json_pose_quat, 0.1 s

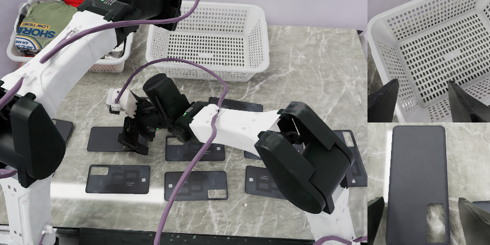R 315 159 47, 4 87 -49, 100 -4 2, 86. L 561 51 230, 78 -42 -45, -48 -88 0, 57. Camera 9 12 702, 46 0 -89, 1 -100 0
{"right": {"position": [0.315, 0.159, 0.047], "rotation": [0.343, -0.619, -0.602, -0.370], "gripper": 0.086}, "left": {"position": [0.561, 0.051, 0.230], "rotation": [0.127, 0.826, -0.210, 0.507], "gripper": 0.057}}

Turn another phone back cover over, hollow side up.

{"right": {"position": [0.314, 0.158, 0.042], "rotation": [0.341, -0.624, -0.600, -0.367]}, "left": {"position": [0.561, 0.051, 0.227], "rotation": [0.126, 0.828, -0.210, 0.504], "gripper": 0.058}}
